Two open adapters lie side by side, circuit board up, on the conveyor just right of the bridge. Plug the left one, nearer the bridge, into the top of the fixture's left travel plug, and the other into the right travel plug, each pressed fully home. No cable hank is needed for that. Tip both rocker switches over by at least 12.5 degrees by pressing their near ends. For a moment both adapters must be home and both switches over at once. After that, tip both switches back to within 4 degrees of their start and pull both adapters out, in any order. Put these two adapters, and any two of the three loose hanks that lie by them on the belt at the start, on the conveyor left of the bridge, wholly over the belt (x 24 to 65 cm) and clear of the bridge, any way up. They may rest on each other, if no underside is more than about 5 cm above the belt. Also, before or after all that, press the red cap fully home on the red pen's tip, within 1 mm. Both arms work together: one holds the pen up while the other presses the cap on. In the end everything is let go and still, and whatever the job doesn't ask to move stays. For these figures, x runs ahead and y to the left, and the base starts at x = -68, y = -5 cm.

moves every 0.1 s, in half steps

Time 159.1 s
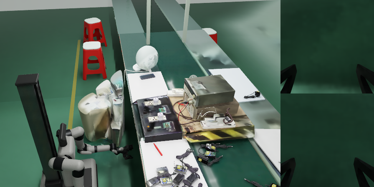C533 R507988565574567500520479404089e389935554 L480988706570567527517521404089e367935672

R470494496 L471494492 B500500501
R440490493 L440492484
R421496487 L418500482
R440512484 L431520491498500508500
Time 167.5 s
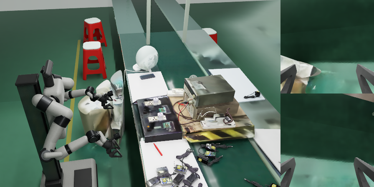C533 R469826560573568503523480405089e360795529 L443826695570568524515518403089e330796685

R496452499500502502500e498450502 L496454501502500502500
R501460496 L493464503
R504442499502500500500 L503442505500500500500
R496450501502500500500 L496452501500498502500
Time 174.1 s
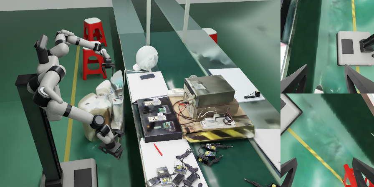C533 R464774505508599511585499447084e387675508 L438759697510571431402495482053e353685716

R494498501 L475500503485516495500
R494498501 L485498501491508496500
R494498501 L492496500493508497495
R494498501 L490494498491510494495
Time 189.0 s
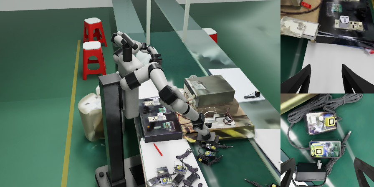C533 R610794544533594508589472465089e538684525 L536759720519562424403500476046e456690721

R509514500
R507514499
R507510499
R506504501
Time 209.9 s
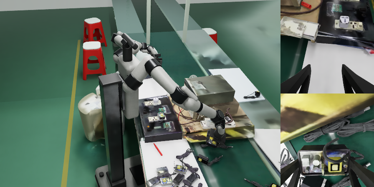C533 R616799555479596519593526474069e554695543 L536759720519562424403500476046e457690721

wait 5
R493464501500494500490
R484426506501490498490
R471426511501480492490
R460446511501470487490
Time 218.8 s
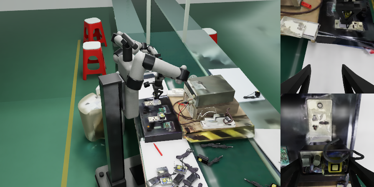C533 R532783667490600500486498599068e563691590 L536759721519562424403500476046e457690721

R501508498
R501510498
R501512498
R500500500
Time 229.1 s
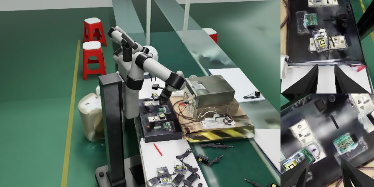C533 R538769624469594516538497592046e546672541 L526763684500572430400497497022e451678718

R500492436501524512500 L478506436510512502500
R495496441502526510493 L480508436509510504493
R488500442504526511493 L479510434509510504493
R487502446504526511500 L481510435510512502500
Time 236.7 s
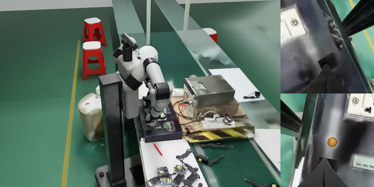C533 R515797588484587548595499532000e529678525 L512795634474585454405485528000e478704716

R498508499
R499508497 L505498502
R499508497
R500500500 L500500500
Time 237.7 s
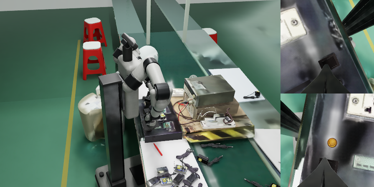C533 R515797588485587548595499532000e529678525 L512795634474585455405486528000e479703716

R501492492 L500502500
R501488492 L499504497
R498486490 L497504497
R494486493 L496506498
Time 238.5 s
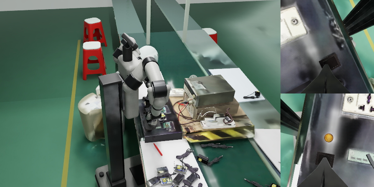C533 R517794586485587547595499532000e525674525 L512796634474585455405486528000e480704716

R516498494 L496504498
R510500491
R505504493 L500504500
R498508499 L499506497
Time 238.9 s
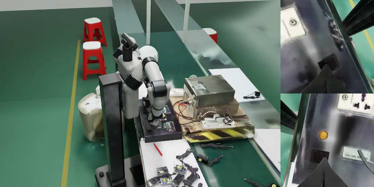C533 R519794586485587547595499532000e525674525 L512796633474585454405486528000e480704716

R498508499 L499506497
R496504500 L497506497
R497502497 L497506497
R499502497 L497508497
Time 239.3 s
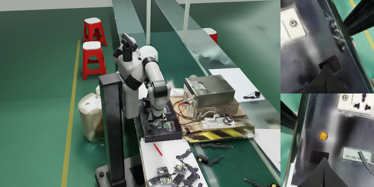C533 R519795586484587547595499532000e526674525 L512797633474585454405486528000e480705716

R499502497 L495508496
R498502495 L495508498
R500500500 L500500500
R500500500
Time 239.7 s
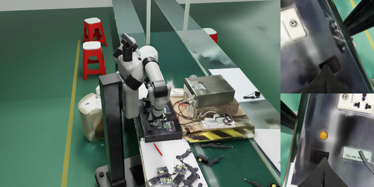C533 R519795586484587547595500532000e526675525 L512797633474585454405486528000e480705716

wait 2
R496504505
R495508507
R496508505
R499506502
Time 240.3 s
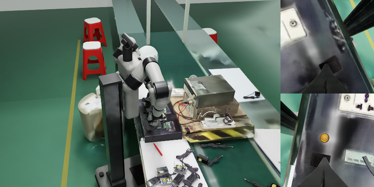C533 R518796587484587547595500532000e528676525 L512797633474585454405486528000e480705716

R502504501
R502504501
R502504501
R500504500
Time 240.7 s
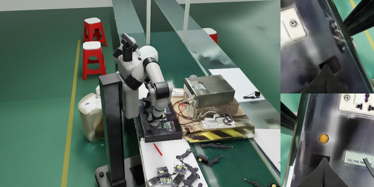C533 R518796587484587547595500532000e528677525 L512797633474585454405486528000e480705716

R499504502
R500506500
R500506500
R500504500
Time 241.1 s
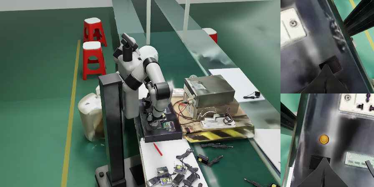C533 R518797588484587547595500532000e528677525 L512797633474585454405486528000e480705716

R500504500
R500500500
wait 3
R508462477 L510466517
R517422457 L519432537
R540426450499512497500 L528420550
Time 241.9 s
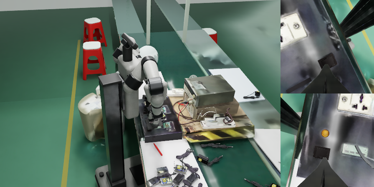C533 R521789583484587547595500531000e520669524 L514790635473584454405486529000e477700717

R556454457497522497500 L532430556504496495500
R547472473498520499500 L515446541
R552478475498522499500 L512452547506488496500
R560480474497526501500 L514456558511480494500
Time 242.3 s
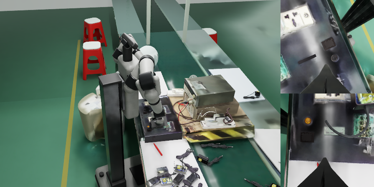C533 R531783577492587548599500515000e510662524 L517780644477586455404487524000e472689718

R557484475497524501500 L513462554511480494500e463432495
R557486470496524500500 L516464557512480492500e464434488
R558486467495528502500 L517462562512478492500
R557486470496524500500 L516464559510478491500
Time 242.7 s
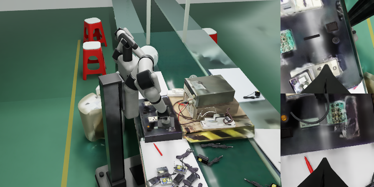C533 R543780573500588547600501497000e509660524 L519774654487590459401491510000e464678716

R556486472496524498500 L520480550510478491521
R559486469496528500500 L529490548510476491521
R559486471496526500500 L528494541510480493517e497478492
R557488475496526500500 L539512537512480492540e519490497
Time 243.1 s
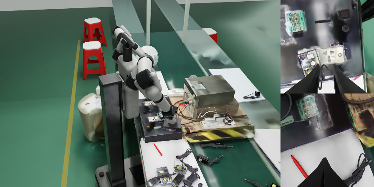C533 R554778567509589544598501479000e509660524 L524773663498593464400495495027e461674715

R561492476497528501500 L551530538513478490540
R555492478498522499500 L545526522508484492531
R557496484498524499514 L518514508503492499512
R565498482497530501505 L503502497
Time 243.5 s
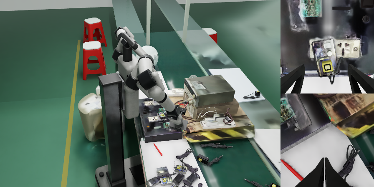C533 R566777563516590540592501460004e511660524 L530777667504595469401500486064e465676716

R558498486496522498500 L503498499
R554502491502522501500 L503498499
R559508489507528503508 L503496499
R555506489504522500508 L503496499e507488494
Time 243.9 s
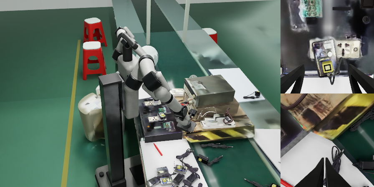C533 R577777560522590538584502446002e517663524 L530777667504595469401500486065e465676716

R550510496506522501509 Le509486495
R557516494507528503506 L504496502
R553512493504522502500 L504496500
R550516500505520502507
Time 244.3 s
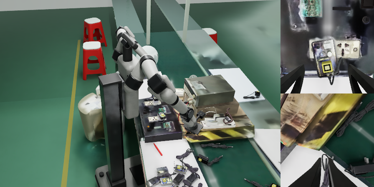C533 R589779559529588537573505432011e524667525 L530777667504595469401499485065e466675715

R557522499507528503507
R551518498504522500500
R549518504506522501506
R557524499507528503506
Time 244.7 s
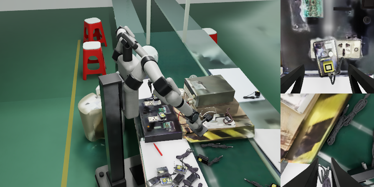C533 R600783558534587535559509420020e531672527 L530777667504595469401500485065e467675715

R553518499505522502500
R550518507506522501506
R556524501507528503506 Le506490496
R549520498505522502500 Le507488494
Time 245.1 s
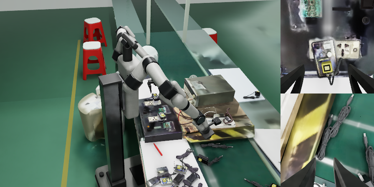C533 R612786558540586533544513411027e538678529 L530777667504595469401499485065e467674715

R549520504506522501507 L504498502
R557526499507528503506 L504498500
R548522499505522502500
R547524508506520501506e523546508
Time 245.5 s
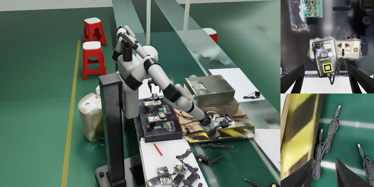C533 R623789558545584529529518406033e544685532 L530777667504595469401499485065e467674715

R548532506505524502506e525552513
R540534503505520502500
R518540508502508505500
R517536512
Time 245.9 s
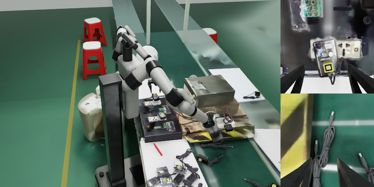C533 R630795559547584527518520404037e548694535 L530777667504595469401500485065e468674715

R519528513
R513526510
R508522508
R508516508
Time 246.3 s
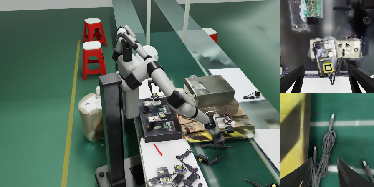C533 R633800560547584526517520404037e550698537 L530777667504595469401500485065e468674715

R508514508
R508512506
R506512507
R506512507 Le504490495
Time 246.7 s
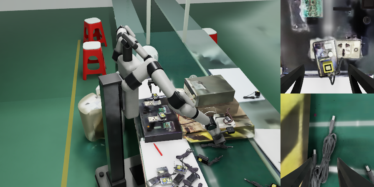C533 R634802561547584526517520404037e551701539 L530777667504595469401500485065e468674715

R503508503 Le504490495
R501504503 L504496502
L504498502
hold
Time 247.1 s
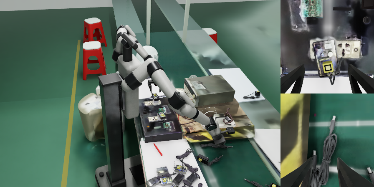C533 R635803561547584526517521404037e552702540 L530777667504595469401499485065e468673714

hold
hold
R502516496489506500500 L503522493500494500500
R505534493479514497500 L505546483500488500500
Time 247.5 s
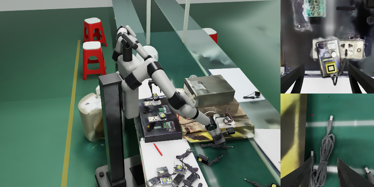C533 R635805560547585521515516402037e552703541 L532779667507595470402501483065e470674715

R511546505486510498500 L500558476499492502500
R518546514 L495556476
R516528509 L498534486
R508514508 L496520494
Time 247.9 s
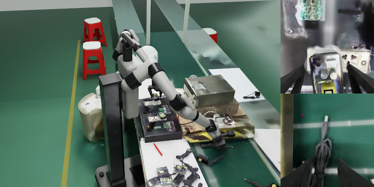C533 R638811561549586516512511401037e554709546 L531787663506595469402499480065e476681716

R502508505 L499510497
R504506502 L500512500
R502502501500500500463 L498508499500500500460
R501502503500498500463 L499506502502500501460
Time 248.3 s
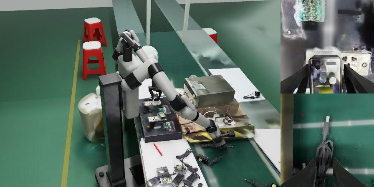C533 R638813561549586516512512401024e555711547 L531788663506595469402499480052e476682716

R499500502500498500477 L499502502503500499460
R500500500500500500492 L497502501500500500460
R501500498500500500492 L499502502500500500460
R500500500500500500492 L499502502502500501460
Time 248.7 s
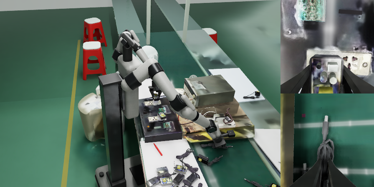C533 R638813562549586516513512402009e555711547 L531788663506595469402500480042e476682716

R500490500 L500498496
R500480500 L500492489
R500466500 L501482492
R501458494 L501470494
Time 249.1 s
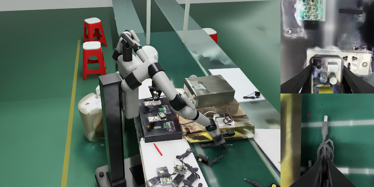C533 R638810563548586518513513402009e555708545 L531788663506595471402500480042e476681716

R504454491 L500460496
R503456493 L500458496
R501458494 L500452500
R501458494 L499442506
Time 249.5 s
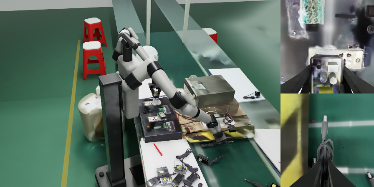C533 R638802563548586517513512402009e554703543 L531780662505595470402499481042e473677715

R502470495 L502458505
R502486496 L505480502
R497498497 L501494498
R496500498 L499496497
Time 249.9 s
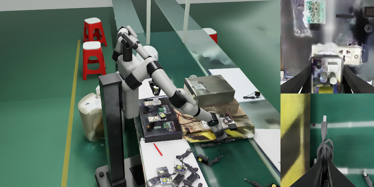C533 R639799562549586517513512402008e553701542 L531777663506595471402500481042e471674714

R496500498 L499496497
L499496497
hold
hold
